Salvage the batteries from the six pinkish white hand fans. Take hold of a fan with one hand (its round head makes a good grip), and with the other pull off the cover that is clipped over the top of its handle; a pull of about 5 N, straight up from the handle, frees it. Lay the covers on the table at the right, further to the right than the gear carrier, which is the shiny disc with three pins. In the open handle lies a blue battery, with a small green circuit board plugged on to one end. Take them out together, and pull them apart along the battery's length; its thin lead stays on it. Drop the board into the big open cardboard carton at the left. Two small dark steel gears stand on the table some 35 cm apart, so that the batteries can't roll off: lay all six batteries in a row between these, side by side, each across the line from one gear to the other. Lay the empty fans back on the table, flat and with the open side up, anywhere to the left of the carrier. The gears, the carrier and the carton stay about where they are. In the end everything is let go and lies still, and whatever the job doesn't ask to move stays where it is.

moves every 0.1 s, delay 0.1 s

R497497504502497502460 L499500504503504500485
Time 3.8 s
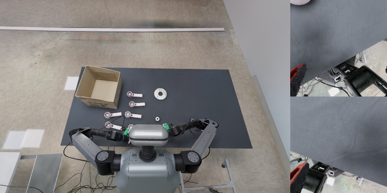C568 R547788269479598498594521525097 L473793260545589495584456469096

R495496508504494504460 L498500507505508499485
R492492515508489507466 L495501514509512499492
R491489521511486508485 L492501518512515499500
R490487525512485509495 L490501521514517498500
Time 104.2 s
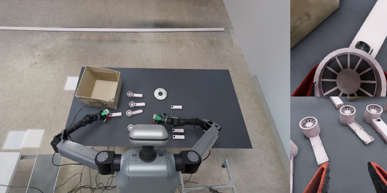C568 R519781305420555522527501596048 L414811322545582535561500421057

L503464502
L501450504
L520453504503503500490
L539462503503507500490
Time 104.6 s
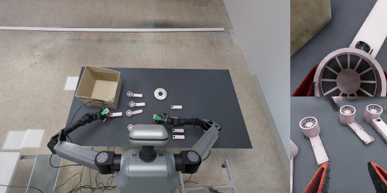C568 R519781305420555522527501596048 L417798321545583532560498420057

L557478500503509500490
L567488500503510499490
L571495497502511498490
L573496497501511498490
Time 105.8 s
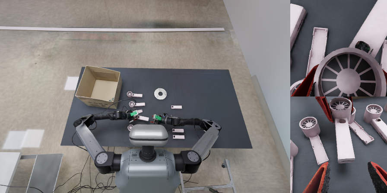C568 R519781305420555522527501596048 L485794315553583518531500405057

L539497497501505499490
L532496498501505499490
L518497500501503499490
L508497501
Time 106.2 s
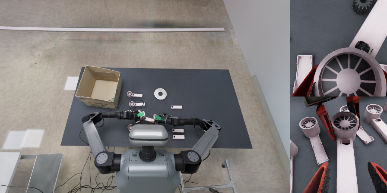C568 R519781305420555522527501596048 L499794313555582514525500403057

L502498501
L500498502
L500498502
L500498502
L500498502
L500498502
hold
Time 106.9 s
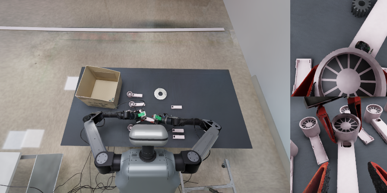C568 R519781305420555522527501596048 L500794313555582514524500403057

hold
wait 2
R499508501
R498516502500501499500
R497523501
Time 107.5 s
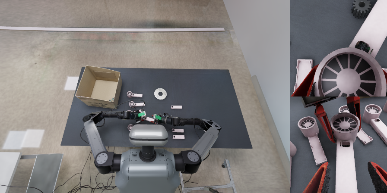C568 R519782306420555523528500596048 L500793313556582514524500403057

R495524498
R496520498
R497514498
R497509498
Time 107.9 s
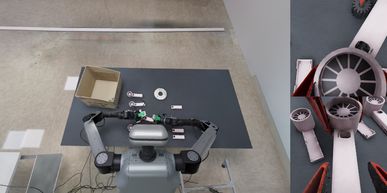C568 R518790306420556523528500596048 L500793313556582514524500403057

R498507499
R498504499
R499502498
R499501498500500500460
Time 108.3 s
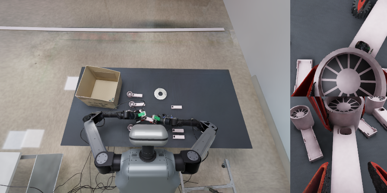C568 R518792306420556523528500596048 L500793313556582514524500403057

R499501498500500500460
R499501499500500500468
R499501499500500500469
R499501499500500500469
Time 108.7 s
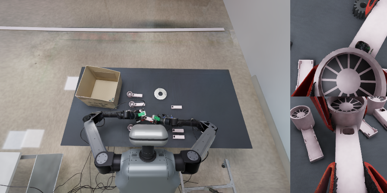C568 R517792306420556523528500596032 L500793314556582515524501403057

R500501499500500500469
R500498499504500499490
R500496499508500498490
R500495499511500497490
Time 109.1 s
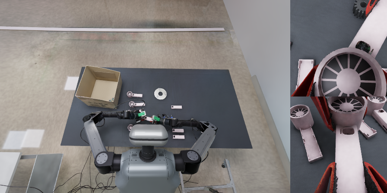C568 R517792306421556527528494596032 L500793314556582515524501403057

R500493499512500497490
R500492498507500498490
R500490498
R501488499
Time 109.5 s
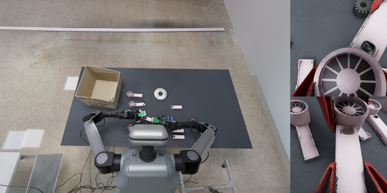C568 R517790305423555532528483595032 L500793314556582515524501403057

R502485500
R505482500
R508479499
R507486501
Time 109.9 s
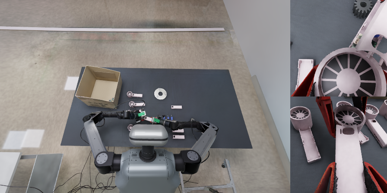C568 R518785304423555532527483595032 L500794314555582515525501403057

R505494502
R503499501
R502499500
hold
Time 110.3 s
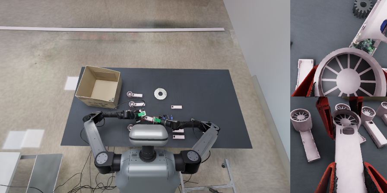C568 R519782305423555533528483595032 L500794314555582515525501403057

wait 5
R511500497
R521500494
R540503492499499500490
R552505489498498500490
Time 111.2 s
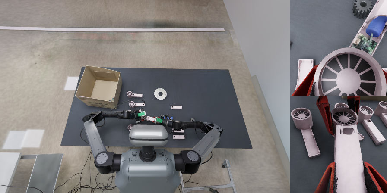C568 R524781303422554532527483595032 L500794314555582515525501403057

R564509490497499499490
R569510490496498498490
R572512492496499498490
R572511492496501499490
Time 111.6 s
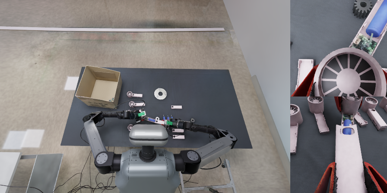C568 R545783297419554523518485597032 L500794314555582515525501403057

R571512491495501499490
R571512490494500499490
R574511490494499500490
R574511490495500499490
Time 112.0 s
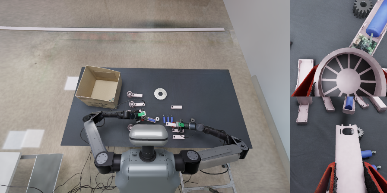C568 R570786292418555517513489598032 L500794314555582515525501403057

R570511489495499499490
R567511488496498499490
R566512489496498499490
R565513488496497499490
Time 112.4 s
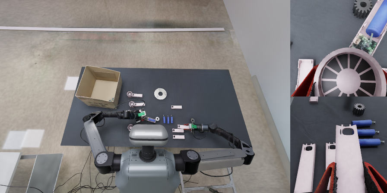C568 R597789287417555511509494599032 L500794314555582515525501403057

R557524490497497499490
R547534492497497499490
R524540494496497500490
R508541497497497501490
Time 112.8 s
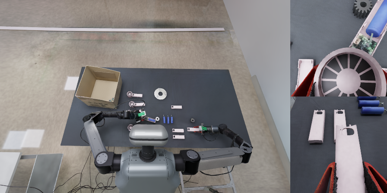C568 R619798283418557505505497600032 L500793314555582515525501403057

R499534498498498501490
R497527498
R497518498
R499513498
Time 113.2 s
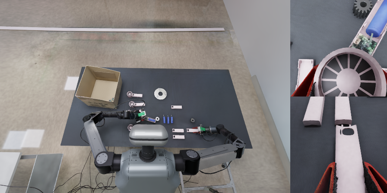C568 R620809283417556503503499600032 L500793314555582515525501403057

R499507499500499501514
R499504499500499501511
R499503499500499500509
R499502498
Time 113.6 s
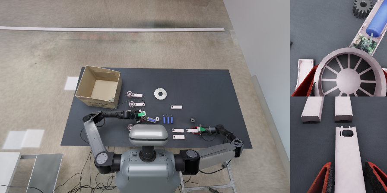C568 R620811283417556503503500600042 L500793314555582515525501403057

R499502498
R500502499
R500502499
R499502499
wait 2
